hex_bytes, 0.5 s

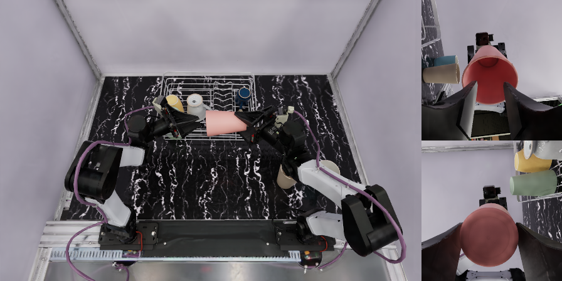R 89 713 491, -65 8 75, 5 100 -6, 68. L -59 724 500, 89 -11 44, -12 -99 0, 37. Camera 952, -1 86 50, 100 1 0

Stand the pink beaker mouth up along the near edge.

7ED8028048087F37EAB267FC7FF7F980080080090F
